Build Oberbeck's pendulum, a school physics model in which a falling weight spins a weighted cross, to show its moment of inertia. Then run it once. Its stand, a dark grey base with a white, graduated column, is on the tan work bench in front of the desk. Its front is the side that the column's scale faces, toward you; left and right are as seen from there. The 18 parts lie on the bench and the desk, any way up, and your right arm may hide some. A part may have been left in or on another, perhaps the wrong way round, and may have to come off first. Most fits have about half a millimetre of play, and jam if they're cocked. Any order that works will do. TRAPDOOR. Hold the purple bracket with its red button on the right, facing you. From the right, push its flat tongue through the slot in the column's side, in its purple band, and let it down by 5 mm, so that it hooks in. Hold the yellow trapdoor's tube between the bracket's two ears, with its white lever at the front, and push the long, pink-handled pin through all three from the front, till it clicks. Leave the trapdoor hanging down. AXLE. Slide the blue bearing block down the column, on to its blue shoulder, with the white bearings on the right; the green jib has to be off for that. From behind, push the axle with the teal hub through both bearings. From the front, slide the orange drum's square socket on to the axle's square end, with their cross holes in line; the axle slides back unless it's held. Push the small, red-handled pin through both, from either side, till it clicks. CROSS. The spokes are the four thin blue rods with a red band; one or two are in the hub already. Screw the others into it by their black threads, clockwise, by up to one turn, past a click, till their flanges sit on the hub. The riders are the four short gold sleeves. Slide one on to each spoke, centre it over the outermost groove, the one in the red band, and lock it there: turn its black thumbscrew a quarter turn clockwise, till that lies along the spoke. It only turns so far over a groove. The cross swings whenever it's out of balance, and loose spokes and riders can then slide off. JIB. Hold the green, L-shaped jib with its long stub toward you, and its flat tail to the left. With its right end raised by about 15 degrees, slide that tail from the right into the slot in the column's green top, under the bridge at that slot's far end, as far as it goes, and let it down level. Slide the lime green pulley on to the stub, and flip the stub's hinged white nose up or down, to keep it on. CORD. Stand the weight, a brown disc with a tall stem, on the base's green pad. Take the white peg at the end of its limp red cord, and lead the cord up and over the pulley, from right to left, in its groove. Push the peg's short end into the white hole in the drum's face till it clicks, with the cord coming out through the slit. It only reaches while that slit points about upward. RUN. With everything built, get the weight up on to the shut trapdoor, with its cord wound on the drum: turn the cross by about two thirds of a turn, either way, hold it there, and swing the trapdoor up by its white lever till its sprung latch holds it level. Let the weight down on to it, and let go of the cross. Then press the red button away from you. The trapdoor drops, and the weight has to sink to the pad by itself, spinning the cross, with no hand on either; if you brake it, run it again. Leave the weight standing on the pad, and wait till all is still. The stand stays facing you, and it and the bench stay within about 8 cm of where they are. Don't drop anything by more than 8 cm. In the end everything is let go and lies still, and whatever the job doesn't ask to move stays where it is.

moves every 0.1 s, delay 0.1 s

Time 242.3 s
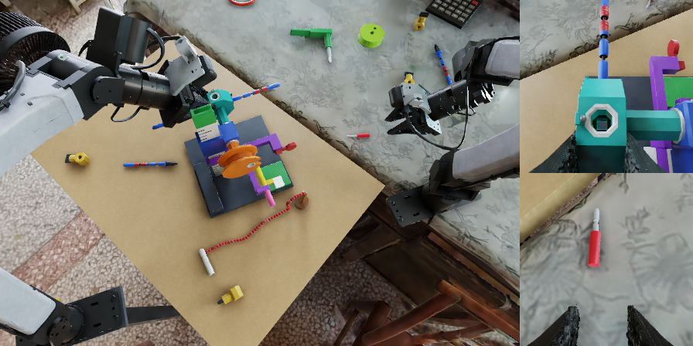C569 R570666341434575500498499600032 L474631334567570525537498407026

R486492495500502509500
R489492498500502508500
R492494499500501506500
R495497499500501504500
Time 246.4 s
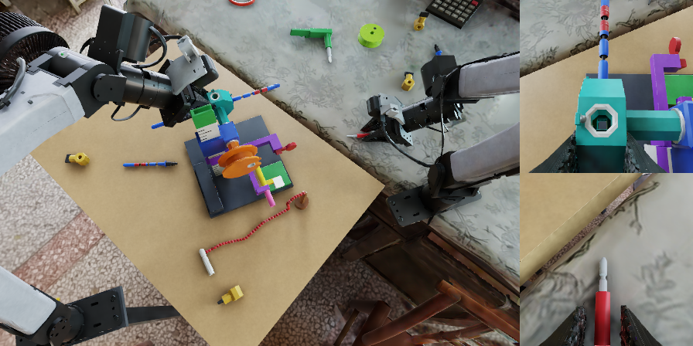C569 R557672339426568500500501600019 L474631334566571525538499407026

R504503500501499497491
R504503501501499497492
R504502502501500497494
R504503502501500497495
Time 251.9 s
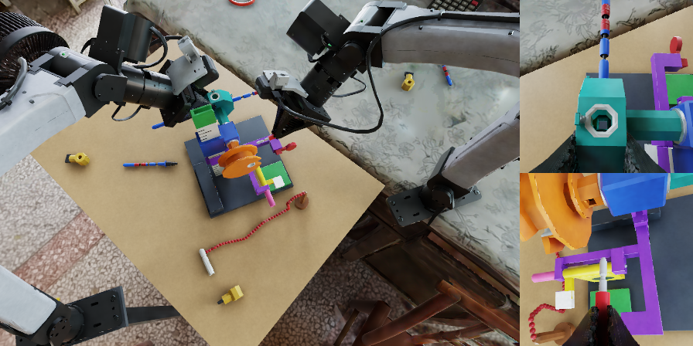C569 R503636320439566457469530590008 L474632335565571525538498407026

R483484493497498508500 L502497496
R485484495497498508500 L502497496
R487483497498498508500 L502497496
R487483496498498508500 L502497496
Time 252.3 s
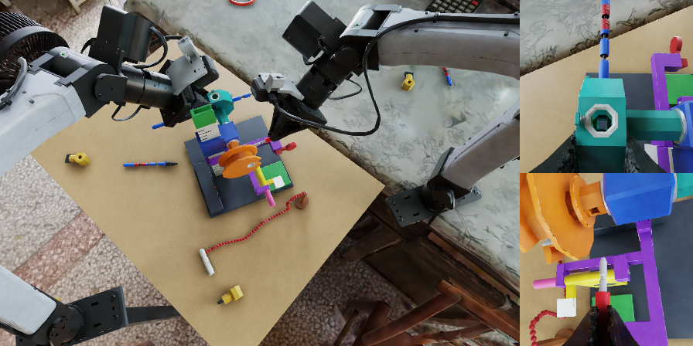C569 R501637319439566456469530590008 L474632335565571525538498407026

R488483496498498508500 L502497496
R488484496498498508500 L502497497
R490485495498498507500 L501498497
R493488495497498506500 L501498497
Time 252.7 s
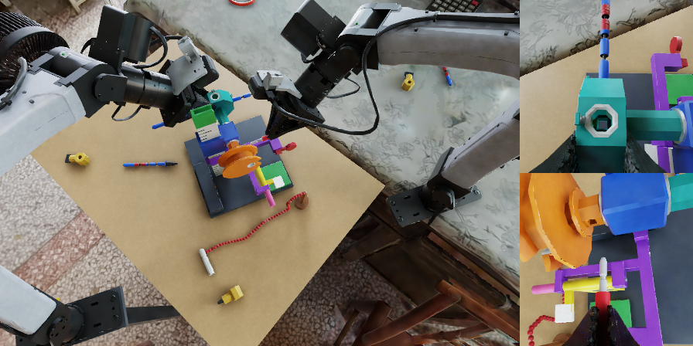C569 R499635319437564457467529590008 L474632335565571525538498407026

R496492496497498504500 L501498497
R499495497 L501498497
R500498499 L501498497
L501498497
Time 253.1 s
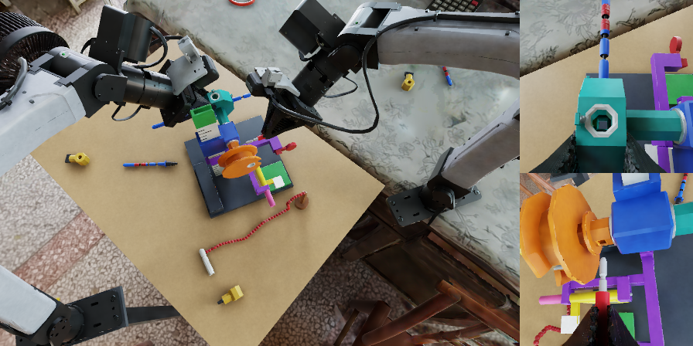C569 R498632318435560454465530589008 L474632335565571525537499407026

L501498497
L501498498
L501498498
L501498498
L501498498
L501498499
L501498499
L501498499
L501498499
L501498499
L501498499
L501498499
L501498499
R499502499 L501498499
R497502498 L501498499
R495503497500501499500 L500498499
R493503497
R493503497
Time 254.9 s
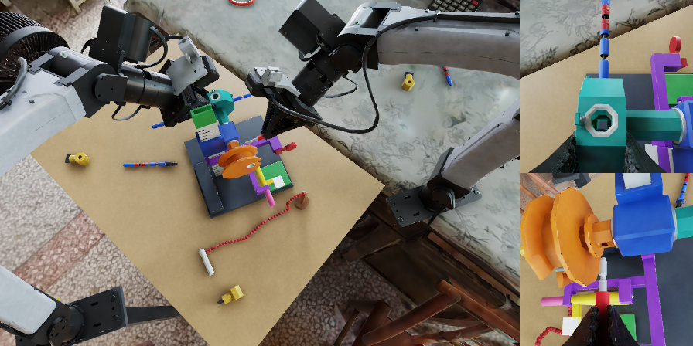C569 R497632317435560453464530588008 L474631335566571525537499407026

R495504499
R496504500
R497503500
R497503500
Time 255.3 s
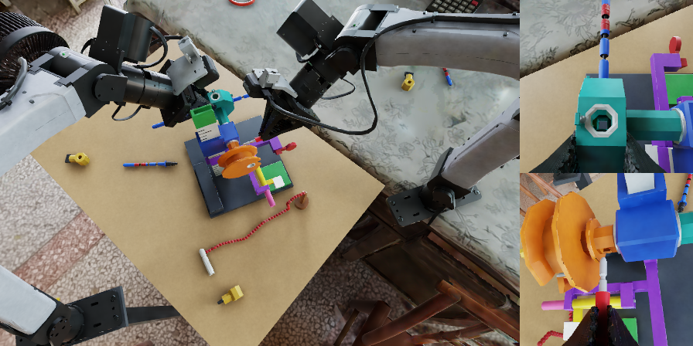C569 R497632317435560453464531588008 L474631335566571525537499407026

R498504500
R498504500
R499503501
R500502501
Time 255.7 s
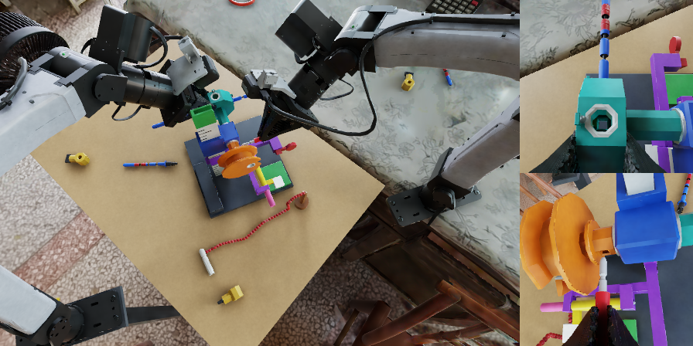C569 R496633317435560454465530589008 L474631335566571525537499407026

hold
hold
hold
hold
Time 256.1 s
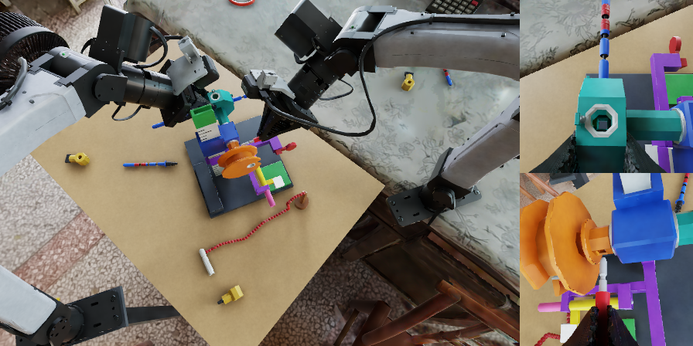C569 R496633317435561454466530589008 L474631335566571525537499407026

R499501499
R498501498500500501500
R497501497
R496501496
R498502497
R500502498
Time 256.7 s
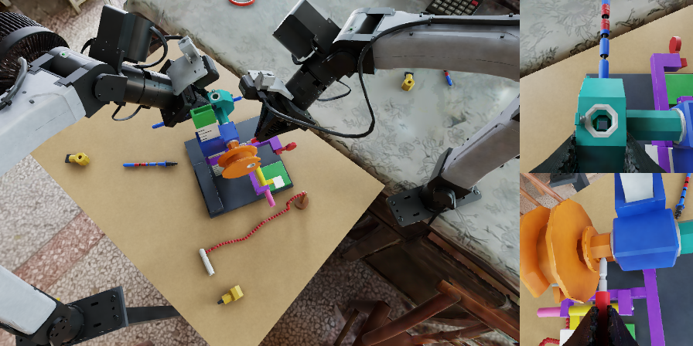C569 R495633317434560454465529589008 L474631334566571525537499407026

R501502499
R501502499
R501502499
R501502499
R501502499
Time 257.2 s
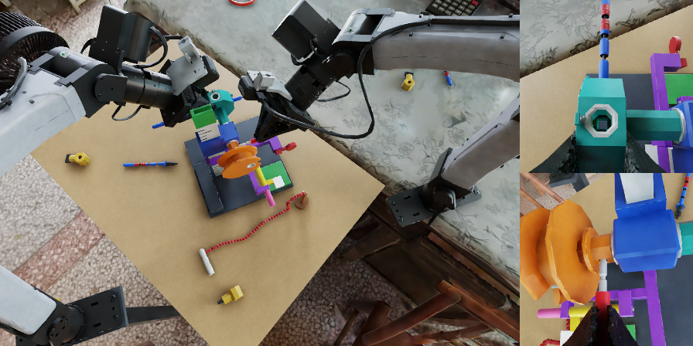C569 R495633316434560455465529589008 L474631334566571525537499407026

R501502499
R501502499
hold
hold
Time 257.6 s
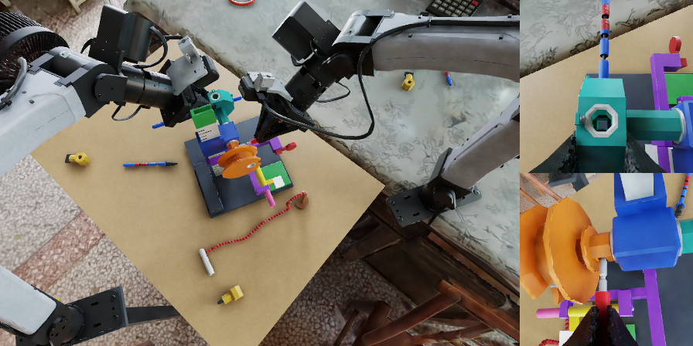C569 R495633316434560455466529589008 L474631334566571525537499407026

hold
R499497499500500501500
R497495499
R496493499500500503500
R494491499500499503500
R493489499501499504500
R491488499501499505500
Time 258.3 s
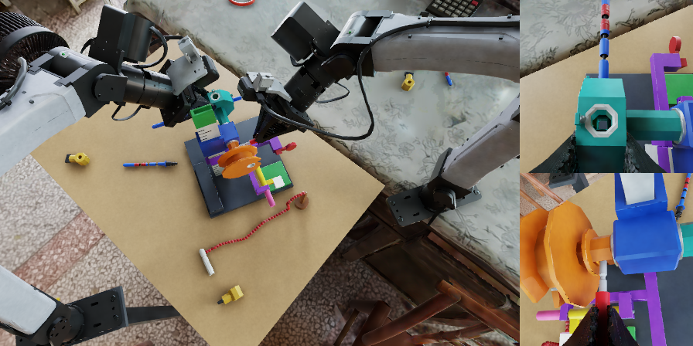C569 R494633316434560455465529589008 L474631334566571525537499407026

R491488500501499505500
R490487500501499505500
R488487499501498506500
R486486499502499506500
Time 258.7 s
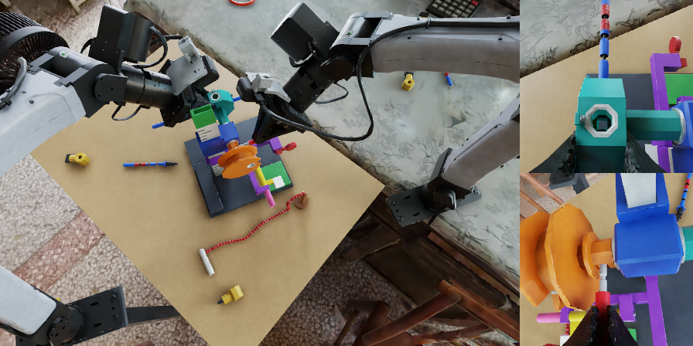C569 R494633316434560455465530589008 L474631334566571525537499407026

R485486500502499506500
R485486500502499505500
R483486499502499505500
R483486499502499506500
